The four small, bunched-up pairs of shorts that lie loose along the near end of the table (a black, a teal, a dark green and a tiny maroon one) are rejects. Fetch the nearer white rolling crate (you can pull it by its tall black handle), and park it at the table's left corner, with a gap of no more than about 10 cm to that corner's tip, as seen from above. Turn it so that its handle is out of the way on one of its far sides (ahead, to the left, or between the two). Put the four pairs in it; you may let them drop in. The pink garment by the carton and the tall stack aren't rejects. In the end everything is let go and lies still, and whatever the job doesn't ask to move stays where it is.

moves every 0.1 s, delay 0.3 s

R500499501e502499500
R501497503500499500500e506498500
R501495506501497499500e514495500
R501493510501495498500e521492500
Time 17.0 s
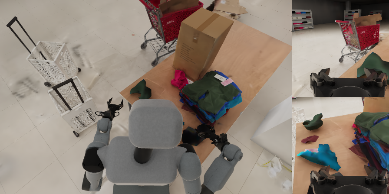C558 R610780363469558575592500538090e579761239 L450780423516527595599500483090e428775267

R501491513501494498500e528488501
R501487516502493498500e534485502
R500486518501492497500e539481504
R499486521500491497500e544477507
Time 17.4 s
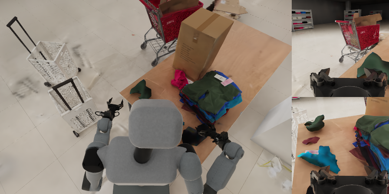C558 R610777366466557575591499542090e585759239 L450780423516527595599500483090e428775267

R496484524501490498500e547472510
R495484525500490498500e549468513
R492485526499489498500e551463518
R488484529499488498500e551458524
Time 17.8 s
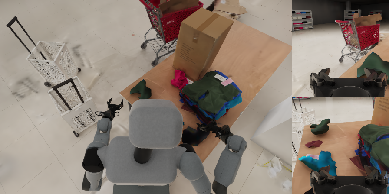C558 R609771374459556572585496552090e600751241 L450780423516527595599500483090e428775267

R486487531498489498500e550454529
R483488532497489498500e547450535
R480491533496489498500e544447541
R477493535495490498500e539445548
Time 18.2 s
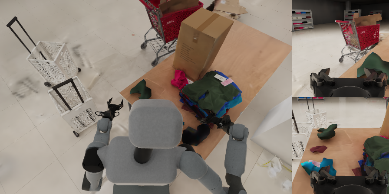C558 R605763385449555566577495564090e619737249 L450780423516527595599500483090e428775267

R474496535494491498500e533444553
R471499536494491498500e526443559
R468503537493492498500e518443564
R466507538492494497500e510444568
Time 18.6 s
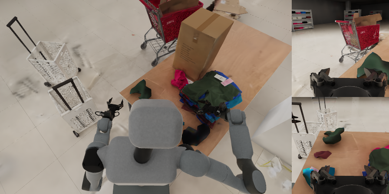C558 R597758399441558556568498573090e635716266 L450780423516527595599500483090e428775267

R464510538493494497500e501447571
R460515537493495497500e492451573
R461517537493496495500e484454573
R457517537494496494500e476459573
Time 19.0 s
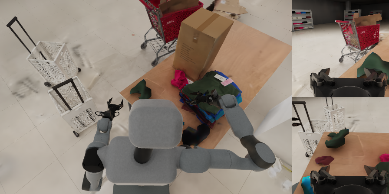C558 R584758415437562546562504578090e641695290 L450780423516527595599500483090e428775267

R456522535494497494500e468465571
R454524533495498494500e462470568
R454525532496498493500e457475564
R452526529496498493500e452480560
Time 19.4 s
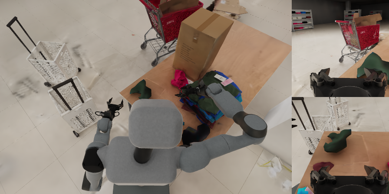C558 R570762429438567540560508580090e636679315 L450780423516527595599500483090e428775267

R451526527497499494500e449485555
R451526523498498494500e447489549
R452525520499498494500e447492543
R453524518500498494500e448496537
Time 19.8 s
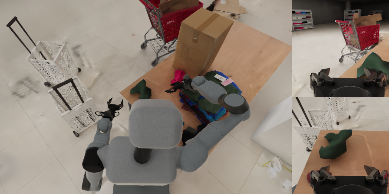C558 R550772444443574536561509579090e617668342 L450780423516527595599500483090e428775267

R454523514500498494500e450498532
R456520512501499495500e452500526
R459517510501499496500e456501521
R464516507501498497500e462503517
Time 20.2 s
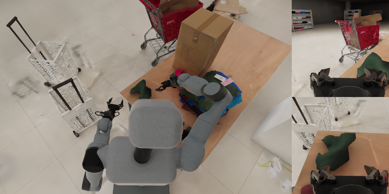C558 R531780453448578535561506579090e597666358 L450780423516527595599500483090e428775267

R470513506501498497500e468504513
R476511503e474503509
R482508502e480502506
R490505501e488501504
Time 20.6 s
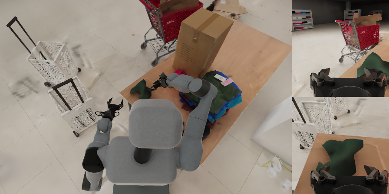C558 R517786457450579536561502579090e583666366 L450780423516527595599500483090e428775267

R497503501e495500501
hold
hold
hold
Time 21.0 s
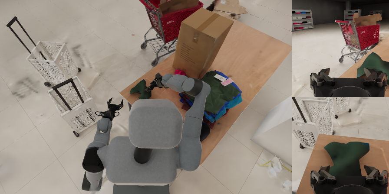C558 R510789458452580535560501580090e575667368 L450780423516527595599500483090e428775267

hold
L495497505501498500500e500501503
L482490517504494499500e501503511
L463480533508489497500e502506523
L441470546512482495500e504507535
L422461553515476493500e505507546
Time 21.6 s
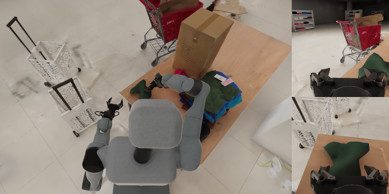C558 R510789458452580535560501580090e574667368 L448779425514525596599500486090e428775269

L407456553516473490500e506505555
L393453547518469486500e506501562
L384455537518465482500e506496568
L383464524517464478500e507490571
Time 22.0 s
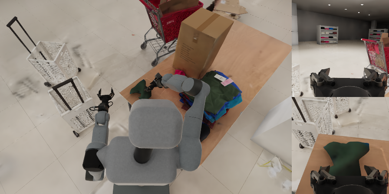C558 R510789458452580535560501580090e574667368 L422765444487506599599491513090e429777284

L388475512517464474500e507483572
L399492501515465470500e506477570
L418507495513467467500e506471567
L439519493512470466500e506467562
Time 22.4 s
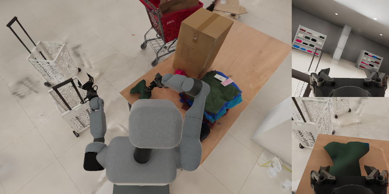C558 R510789458452580535560501580090e574667368 L373746456439492579573456553090e432775311

L463528495510474465500e505464555
L483533498508478466500e504464548
L500529503507483470500e504466540
L511526505505487474500e504471530
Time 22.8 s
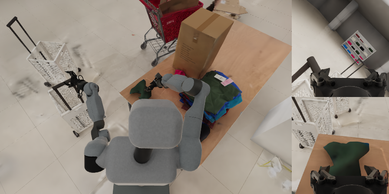C558 R510789458452580535560501580090e574667368 L341750453411518542513423562090e434763337

L514519506503491481500e503477522
L510510505502496489500e501486513
L505506502500499495500e501495505
L501502500
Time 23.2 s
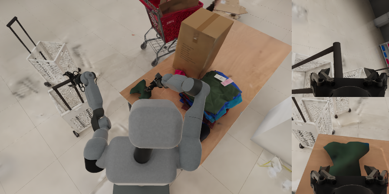C558 R510789458452580535560501580090e574667368 L341761453417551524467421552090e435751352

hold
hold
hold
hold
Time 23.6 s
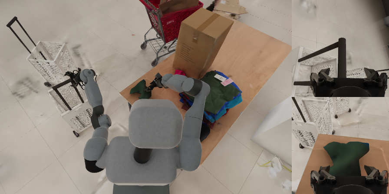C558 R510789458452580535560501580090e574667369 L343763454421556523460424551090e435748355

R495504502501500499488
R491508505501500499488
R485513506500500500472
R483515509500500501478e495523507
R481517508499499500464e496527507 L495506501500500500494e488502496
R482518509499500501474 L491511502500500500494e485502496
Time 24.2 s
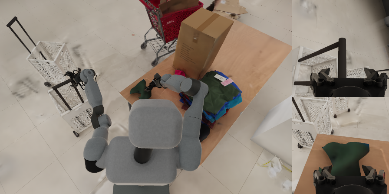C558 R508791460453580536560499580076e572669370 L343763454421557522460424551090e435748355

R486519507500500501484 L484517501500500501487
R491521502 L483522503500500500490
R495518499 L481523501499499500489
R497514499e506517501 L481519503500499500493
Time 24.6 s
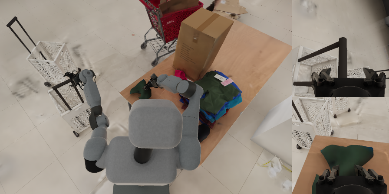C558 R502798464453580536560500580039e570678372 L341765455421556523460423550083e432748354

R499507500e510513500 L489511502
R500505500 L489509501
R502505501 L487507503
R501506500 L486509501
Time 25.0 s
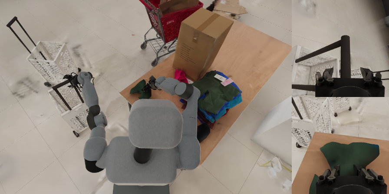C558 R500804464453581536559499581036e568685373 L334773456421556523460423550071e428746355

R501506499 L492506501
R501507498e507509499 L494504501
R501507497e509510499 L493503501
R502508496 L492503500
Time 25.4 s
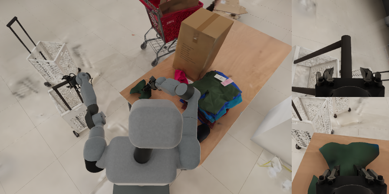C558 R500805465452580536560500580036e569687373 L330776458421556523460423550071e426744356

R503508495 L493503500
R503508495 L494503500
R503509495 L494503500
R503509495 L494503500
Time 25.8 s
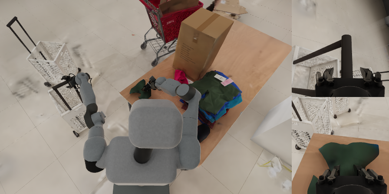C558 R499805466452579537560499580036e571689373 L328778458421556523460423550071e425742356

R503510494e507509499 L494502500
R503510494e507509499 L496501499
R504509494 L498500499
R504509493 L498499499
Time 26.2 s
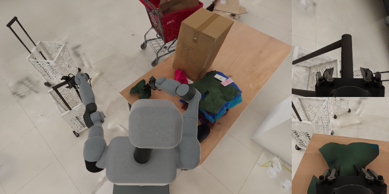C558 R499805466451579537560499580036e571690373 L327779459421556523460423550071e424741357

R504509493 L498499499
R504509493 L498499499
R504509493
R504509493
R504509493
R504509493
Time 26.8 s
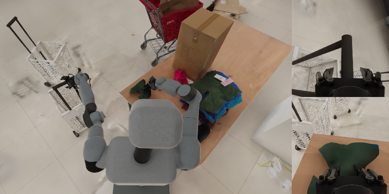C558 R499805466451579537560499580036e573691373 L326779459421557523460423550071e424741357

R504509493
R504509493
R504509493
R504509493
R504509493498500499464 L500500500500500500460
R504509493498500499464 L500500500500500500460
R505510494498500499470 L500500500500500500460
R505510494498500499470 L500500500500500500460
R505509494498500498470 L500500500500501500470
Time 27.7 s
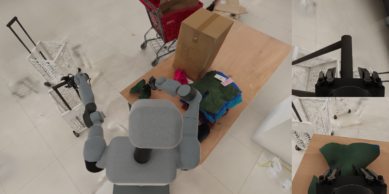C558 R499805466451579537560499580031e573691373 L326779459421556523460423550050e423741357

R505509494 L500500501500501500471
R505509494 L500500500499500500470
R505503494
R505497494
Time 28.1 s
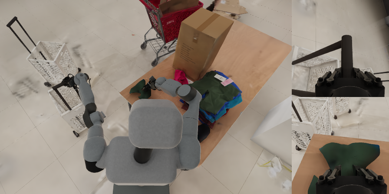C558 R499805466451579537560500580031e573691373 L326779458421557523460423550030e423741357

R504485495
R503473498
R500463501
R497459500e514478494
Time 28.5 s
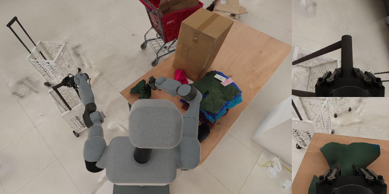C558 R499805464452580536560500580031e573689373 L326779459421557523460424550030e423741357

R495460499501500501481e514480493
R490462497
R487464494
R485466492
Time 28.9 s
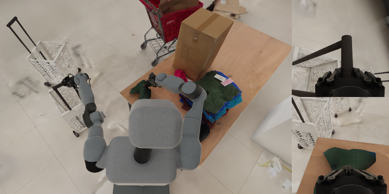C558 R499792463453581535560500580001e577681371 L326779458421557523460424551030e423741357

R490476495
R493481496
R494483495
R493482496
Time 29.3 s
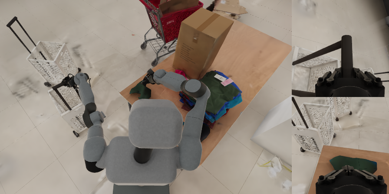C558 R494779461452580536560500580000e579674369 L326779458421557522460424551030e423741357

R494485497
R495488498
R496490498
R497492498
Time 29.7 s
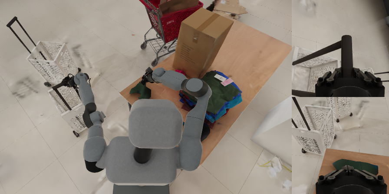C558 R492774459452580536560500580000e579670368 L326779458421557522460424551030e423741357

R497493498e496492499
R497493499e495491499
R497494498
R497495497
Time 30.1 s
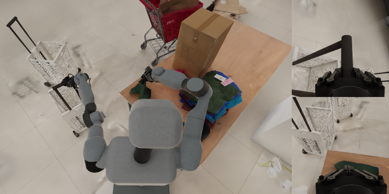C558 R490771458452580536560500580000e579668368 L326779458421557522460424551030e423741357

R498496498
R499497499
R499498499
R499498499
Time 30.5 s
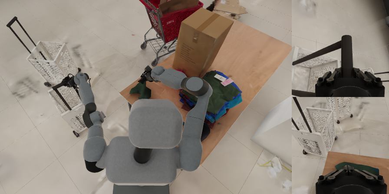C558 R489769458452580536560500580000e578666367 L326779458421557522460424551030e423741357

R499499499
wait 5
R503503500500500500514 L500500499500502500490
R506506500500500500509 L500500498500503500490
R510512500500500500516 L499500496500505500490
R515516500499500500510 L499500495500508500490
R516518499499501500519 L499499492501510500490
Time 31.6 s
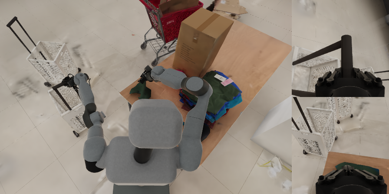C558 R489768458452580536560500580005e578666367 L326779458421557524461424552030e423742356

R517516502500501500514 L498499491501512500490
R516517500500500500521 L498499488500514501490
R516517501500501500514 L498499487500516501490
R517517501499501499520 L498498486500517501490
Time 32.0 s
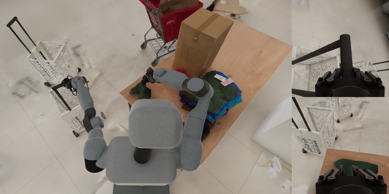C558 R493772458452580536560500580022e580667367 L326779457425557532466424555030e423748351

R517517500499500499514 L498498485500517501490
R516516501500501500521 L499498485500517501490
R517516501500501500514 L500498486501517501490
R517517500500500500520 L500499486501517500490
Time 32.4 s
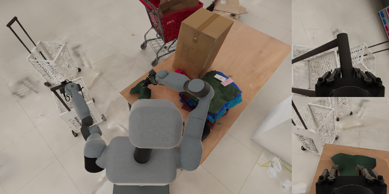C558 R498779458452580535559500580048e582671367 L326779453436557551482424563032e419758338

R517517501500501500514 L500499486500517500490
R517517501500501499521 L499499485500517501490
R516516501500500499514 L500499485500517501490e469498468
R511511500499500500509 L500499485500517501490e464493465
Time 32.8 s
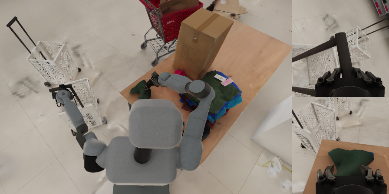C558 R503785458452580536559500580072e584673367 L327779448451557566498424565033e412762327

R507506500 L500499485499518502490
R504502501 L501499486499517501490
R504501501 L501499488500515500490e467483472
R503502501 L500499491501510500490e467481471
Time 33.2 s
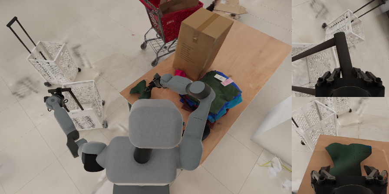C558 R507789458452580535559500580089e585676367 L328779442469557576514424563034e400760315

R503502500 L499500491500508502490
R502501500 L501499493499508501490
L502499493499508501490e472474479
L502499494500507501490
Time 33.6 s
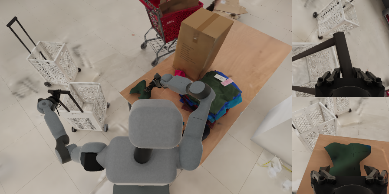C558 R508789458452580535560500580089e585676367 L328779438484556581526423559034e388754305

L502499495500506501490
L502499495500506500490
L502499495500506500490e479472488
L502499497500504501490e487482493
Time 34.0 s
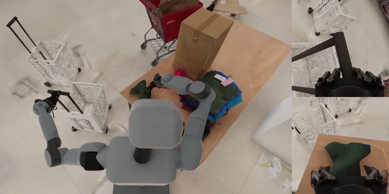C558 R508789458452580535560500580089e585676367 L329779435491557582532424556034e379745298

L502500499
L502499500
L502499500
L502499500
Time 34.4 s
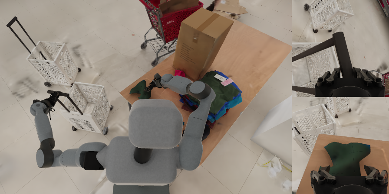C558 R508789458452580535560500580089e585676367 L329779434496556582535423554034e374738295

L502499500
L502499500
L502499500
hold
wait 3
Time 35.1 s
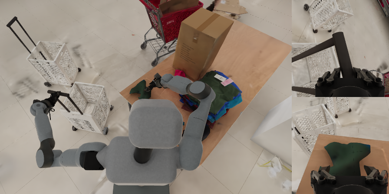C558 R508789458452580535560500580089e586676367 L329779434496557582535424554034e374738295

R502500497504497499500 L500499500500500500531
R505500494507495497500 L500499500500500500531
R509502489510492495500 L499500500500500499527e491485496
R510500489512489495500 L499502500499499499510e489481495
R512501486512489495500 L497507497494498503500
R513501488513490495500 L502506498492497505500
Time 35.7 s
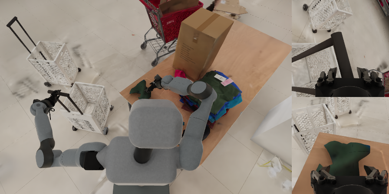C558 R509790457452579539555492583089e587675366 L330778434497556583536423553058e373737295

R512502486512489495500 L503499501489496507500e489478504
R512502486512489494500 L504498502486495509500e488474510
R512501488512490494495 L502499501485495510500
R511501487512489495495 L506503500485495509500
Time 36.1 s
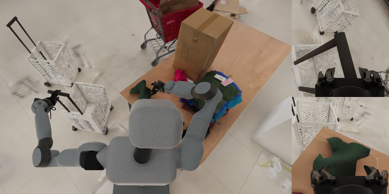C558 R514790453451574546539471588089e592671363 L329780433490564576537431562064e371733295

R511501488513489495495 L504502500486495509500
R511503489513490494500 L505502500486495508500
R509504489512489494500 L503503499485494509500e504494529
R508505490512489495500 L502503499485494509500e506492531
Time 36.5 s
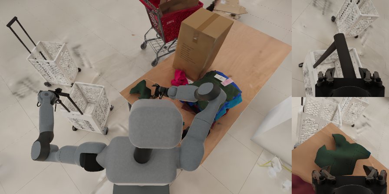C558 R518790448448568552521451585085e595669361 L328780432474577559541454579064e370729302

R508506492512490495500 L500505496485494509500
R506510491512489495500 L500506495485494508500
R504512493512489495500 L501506495484494508500
R504514495512490494500 L499506495484494508500
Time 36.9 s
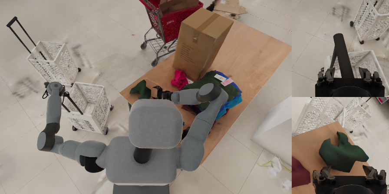C558 R522791445445562556503434575083e596670360 L329780432457582538539479590064e373729316

R501515496512489494495 L500507494485494508500e512486531
R499517497513489494495 L497507491485493509500e512483530
R499517499512490495500 L495505491485493509500
R498516498509491496500 L496506491487494507500
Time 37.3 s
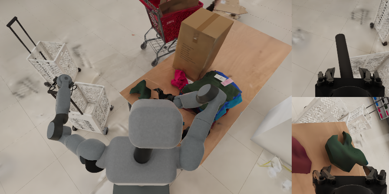C558 R524794443440556558488423562083e596673362 L329781431445582518534502594064e380730329

R498512500507493496500 L494505490490495506500
R498507500504497498500 L488503488494496505500
R497505500504497498500 L490505489495496503500
R497506500504496498500 L492506489495495502500
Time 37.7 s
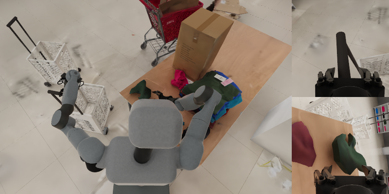C558 R523800442435550557473414544079e593680365 L331781430435575496525526593064e386721343

R498506500504496498500 L493504490495496503500
R498506500504496498500 L491504489495496503500
R498506500504496498500 L490505488495495504500
R498506500505496499500 L491505488495495503500
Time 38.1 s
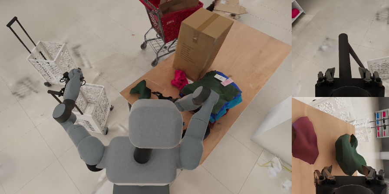C558 R523803442433548557468413537079e592683366 L331781430431571489521535591064e389715349

R498504500503498499500 L490505489497496502500
R499503499 L490504489499497500460
R498500500 L491505490500497500460
L491505491500497500460
